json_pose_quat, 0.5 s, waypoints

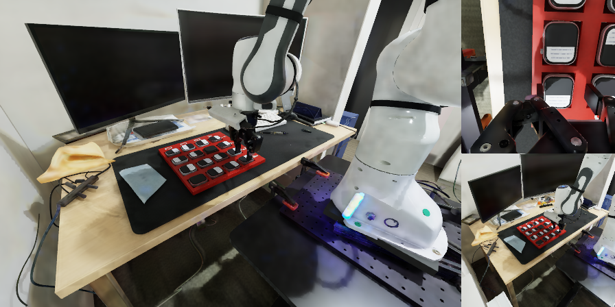R 351 65 40, 2 0 -100, 99 -11 2, 56. Camera -3 475 368, 61 -60 -52, -70 -72 1
{"arm": {"position": [0.351, 0.065, 0.040], "rotation": [0.005, 0.744, 0.669, 0.005], "gripper": 0.056}}

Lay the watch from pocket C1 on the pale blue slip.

{"arm": {"position": [0.519, 0.139, 0.064], "rotation": [-0.001, 0.749, 0.663, -0.001]}}
